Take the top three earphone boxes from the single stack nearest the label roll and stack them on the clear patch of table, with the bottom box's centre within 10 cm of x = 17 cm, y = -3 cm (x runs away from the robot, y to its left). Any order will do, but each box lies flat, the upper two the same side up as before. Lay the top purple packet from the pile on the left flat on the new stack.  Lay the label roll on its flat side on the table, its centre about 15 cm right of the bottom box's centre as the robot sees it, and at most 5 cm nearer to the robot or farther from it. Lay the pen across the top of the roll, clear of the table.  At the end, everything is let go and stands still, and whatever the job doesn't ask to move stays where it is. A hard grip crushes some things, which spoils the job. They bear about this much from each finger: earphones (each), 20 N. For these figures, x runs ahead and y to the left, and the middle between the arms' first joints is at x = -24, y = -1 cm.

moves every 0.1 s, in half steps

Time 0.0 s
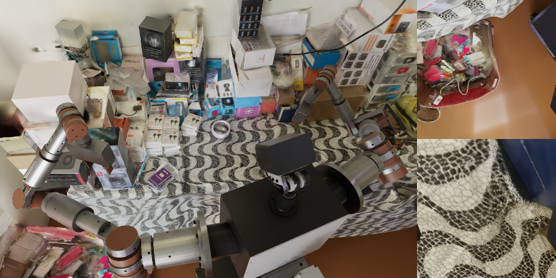C553 R609775494489597523547485587072e669757462 L406725390502600499594498466072e364703351

R487502501499500502500e491502500
R447508506494502508500e469504506
R398514508488506517500e439506511
R356518505485506520500e409506513
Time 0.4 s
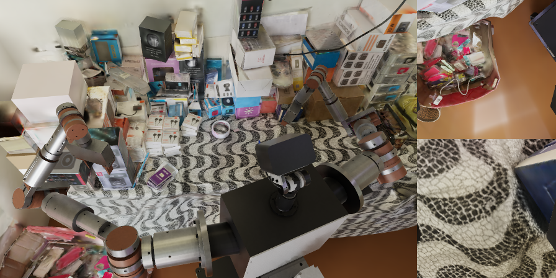C553 R593779495481597517551494586072e660758463 L406725390502600499594497466072e364703351

R321520497485506520500e385498514
R299518485486504518500e372486514
R290514472491502511500e363472510
R294508463498502506500e360458507
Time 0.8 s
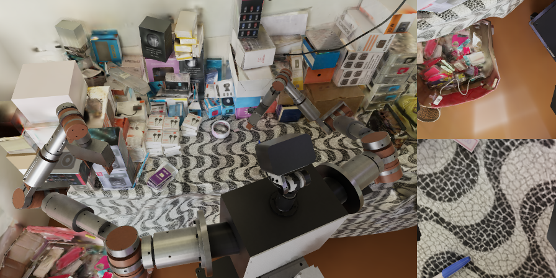C553 R550784492471595510555508583072e633755464 L406725390502600499594497466072e364703351

R311502459505500504500e369448500
R337500460511498500500e384444496
R371496466512498497500e403444493
R407492477512498498500e430454491
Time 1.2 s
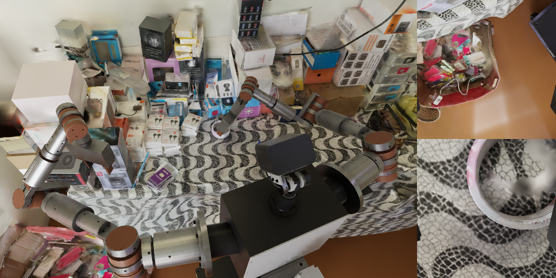C553 R519785484470594515555504584072e611746463 L406725390502600499594497466072e364703351

R446492488509498500500e461472494
R482496497e486488498
R497496501
R501496503
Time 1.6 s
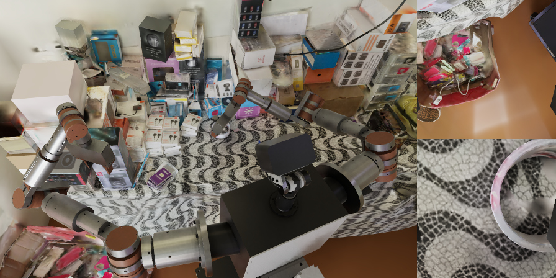C553 R512785482470594518554501584072e605743462 L406725390502600499594497466072e364703351

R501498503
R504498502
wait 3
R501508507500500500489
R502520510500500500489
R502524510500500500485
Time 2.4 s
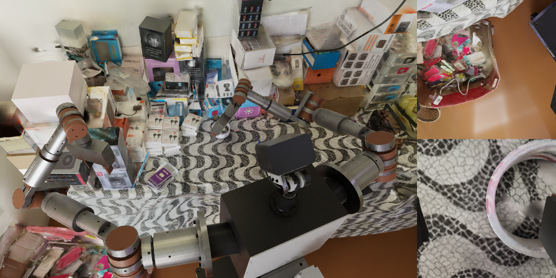C553 R512786484470594518554501584058e606743462 L406725390502600499594497466072e364703351

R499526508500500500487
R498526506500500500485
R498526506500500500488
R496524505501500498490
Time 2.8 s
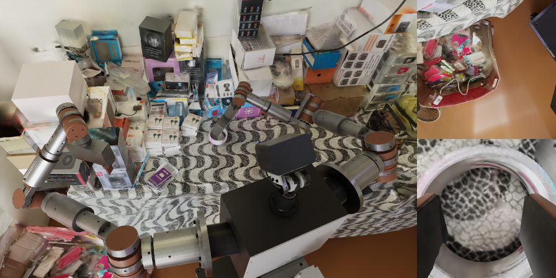C553 R512792486470594519555501584038e606745462 L406725390502600499594497466072e364703351

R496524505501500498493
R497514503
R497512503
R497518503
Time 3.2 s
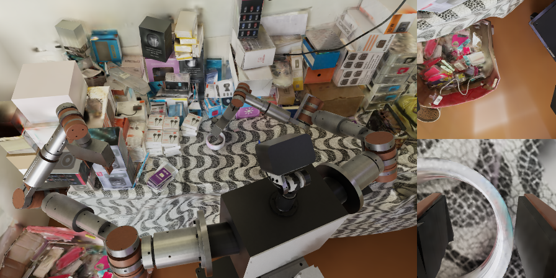C553 R511794487470593519555500584035e606746461 L406725390502600499594497466072e364703351

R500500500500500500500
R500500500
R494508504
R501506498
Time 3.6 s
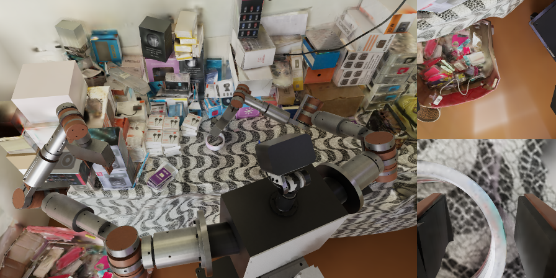C553 R510795487470593519555501583035e606746461 L406725390502600499594497466072e364703351

hold
hold
R509502500500498500500
R518506499
R513506501
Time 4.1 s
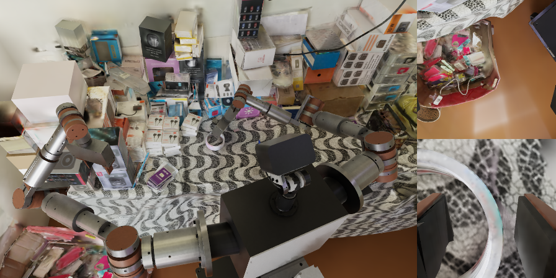C553 R512796487469593519554501584035e607747461 L406725390502600499594497466072e364703351

R511508500
R513510499501498498500
R511510500
R504506500500500500472
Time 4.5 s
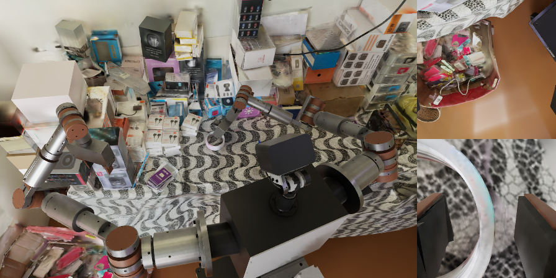C553 R514797487470594519554500584025e609748461 L406725390502600499594497466072e364703351

R502506501500500500472
R500504500500500500492
hold
hold
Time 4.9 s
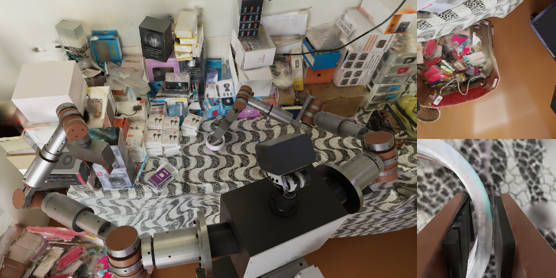C553 R514797487470593519554500584011e609748461 L406725390502600499594497466072e364703351

hold
R500494500500500500504
R502486501
R512474497
R523464492
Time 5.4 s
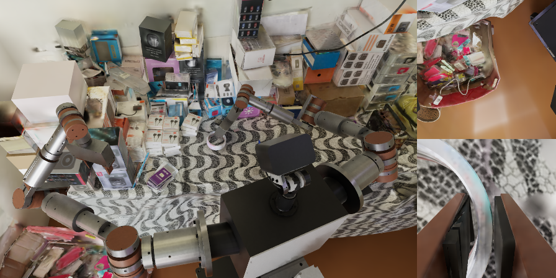C553 R516794486470594519554500584011e610748462 L406725390502600499594497466072e364703351

R514476497
R504494502
hold
hold
R512496503e518494510
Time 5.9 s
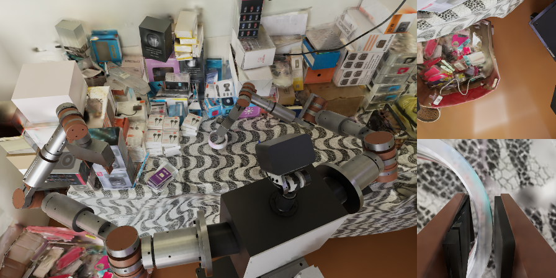C553 R517792486470594519554500584011e614746464 L406725390502600499594497466072e364703351

R544490504505500504500e562480533
R588494492507500505500e610466552
R625510473503500499500e635452552
R631520459496500494500e627450540
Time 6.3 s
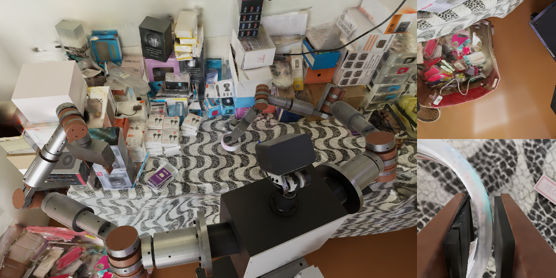C553 R537792481468593520554501584011e633740473 L406725390502600499594497466072e364703351

R598518466494500493500e584464521
R542508490e534486506
R508502501
hold
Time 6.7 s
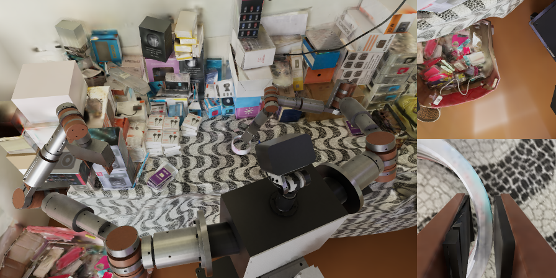C553 R546794478471594518554501584011e643736475 L406725390502600499594497466072e364703351

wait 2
R499506497
R500512500502502501500
R500516500
R501516498
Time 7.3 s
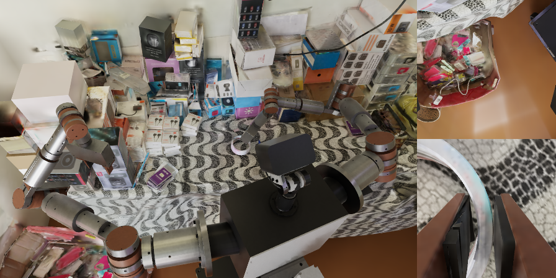C553 R546796478470593519555500584011e643737475 L406725390502600499594497466072e364703351

R501512498
R500508500
R500504500500500500526
R500502500500500500526
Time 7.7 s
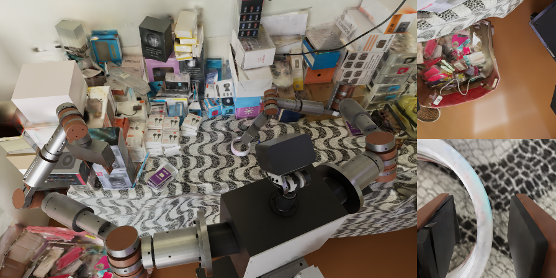C553 R546797478470593519555500584032e643738474 L406725390502600499594497466072e364703351

R500500500500500500509
hold
R505486498
R511472494
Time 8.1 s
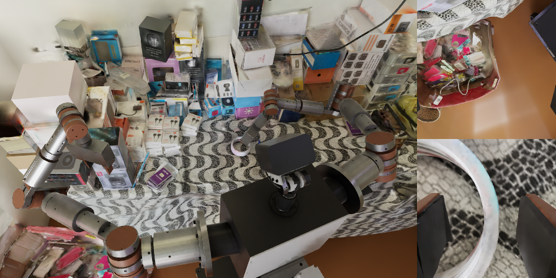C553 R546796477470594519554500584037e643737475 L406725390502600499594497466072e364703351

R513452490
R517438490
R509462495
R500490500
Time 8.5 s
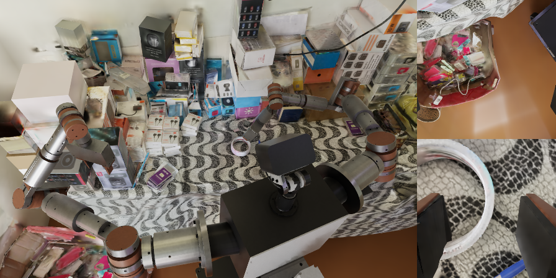C553 R548787475470593519554500584037e644733476 L406725390502600499594497466072e364703351

hold
hold
R498502506502498501500e500500500
R487504516507496503500e500504500
R472506529515492506500e496506498
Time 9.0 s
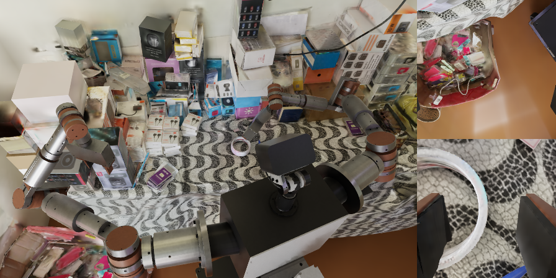C553 R546787479468592523553498585037e645733476 L406725390502600499594497466072e364703351

R461508540522488510500e497510497
R454506552529484513500e498514495
R447504558536480513500e498516495
R442500560541476511500e494516493
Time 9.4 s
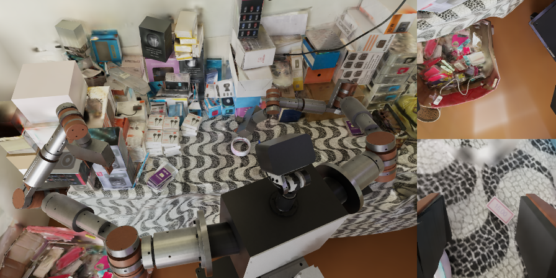C553 R535787491455580539542480589037e644736475 L406725390502600499594497466072e364703351

R438494558546470509500e492518492
R436488553551468509500e494520493
R435482544556466507500e495520491
R435478529559462504500e493520491
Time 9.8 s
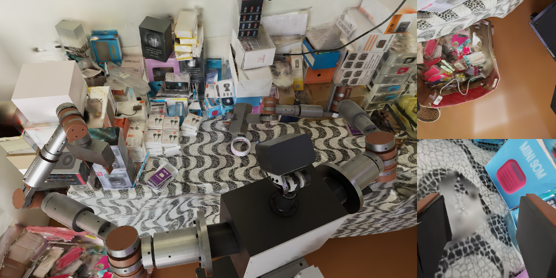C553 R520783502438556554521445581037e643740473 L406725390502600499594497466072e364703351

R437478514558460501500e495520491
R442480499560460498500e495520491
R444482482558460497500e495520491
R448486469556460496500e495518491
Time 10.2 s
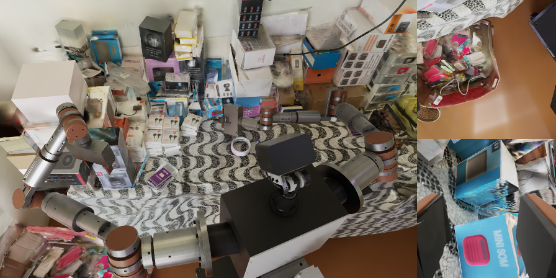C553 R507778501421532552499414551037e642744471 L406725390502600499594497466072e364703351

R458494462553464494500e495518491
R464498458546468494500e495516491
R471502457539472495500e497512492
R478504460533476495500e498510495
